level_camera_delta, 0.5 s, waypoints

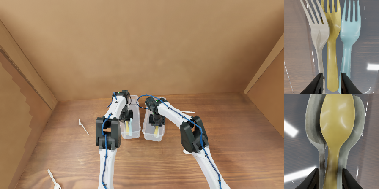R 72 808 505, 3 99 10, 99 -2 -15, 26. L -135 786 522, 0 100 -1, 100 0 9, 20. Camera 843, -3 71 71, 100 4 0

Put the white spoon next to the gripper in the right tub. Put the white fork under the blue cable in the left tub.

R503415498518502509501 L433397442516481498502
